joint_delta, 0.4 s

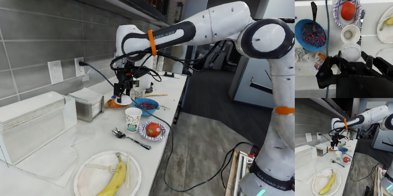R joints 9 24 6 -88 -3 112 -1, 662 154 166, -1 -1 -100, -25 97 -1, 82. Camera 194 641 484, 51 -76 -40, -80 -59 11

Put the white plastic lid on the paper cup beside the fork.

R500488499480505511493501
